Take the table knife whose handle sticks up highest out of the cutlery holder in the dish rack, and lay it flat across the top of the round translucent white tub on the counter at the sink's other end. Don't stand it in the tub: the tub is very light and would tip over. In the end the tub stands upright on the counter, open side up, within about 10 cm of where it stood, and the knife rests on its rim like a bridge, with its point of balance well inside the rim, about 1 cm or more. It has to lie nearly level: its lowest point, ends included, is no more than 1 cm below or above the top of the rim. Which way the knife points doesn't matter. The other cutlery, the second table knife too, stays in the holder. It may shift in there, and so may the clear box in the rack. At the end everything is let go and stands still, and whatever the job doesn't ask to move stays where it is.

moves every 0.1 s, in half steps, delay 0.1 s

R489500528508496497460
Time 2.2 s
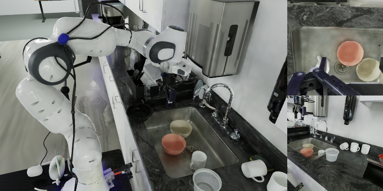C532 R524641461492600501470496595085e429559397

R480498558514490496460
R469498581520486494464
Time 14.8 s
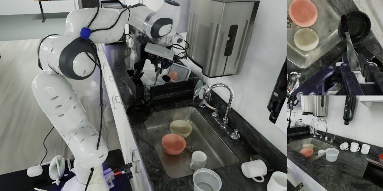C532 R520621498490598517409484537019e443558402

R543536433470474498490
R540536437472474497490
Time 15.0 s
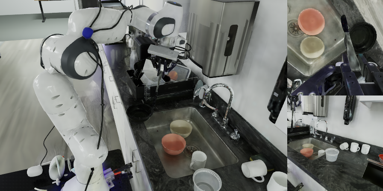C532 R523623492490599507407488534019e444558403

R540540437472474497490
R539542435470474498490
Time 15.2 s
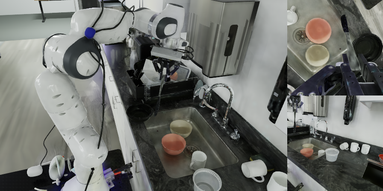C532 R525626485491600499405492531019e445558403

R537544439471476499490
R537546439471476499490
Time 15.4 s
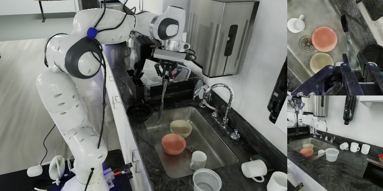C532 R527628481492599492404495528019e446558404

R536550437471474499490
R534552438471474499490
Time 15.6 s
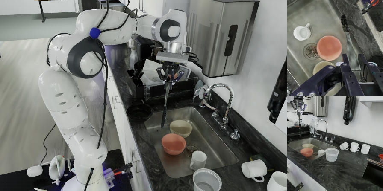C532 R531631474494598481403499524019e448558405

R532558438471474499490
R530562436469474500490
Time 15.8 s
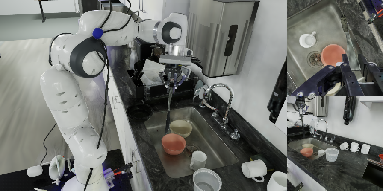C532 R534634468496596472402501519019e449559406

R529562437471474499490
R529564437469474500490
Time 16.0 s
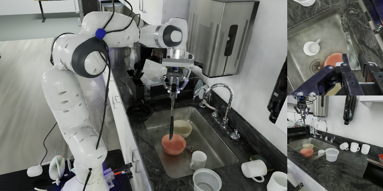C532 R536637464498594466401503516019e450559407

R529566437469474500490
R528566440471474499490
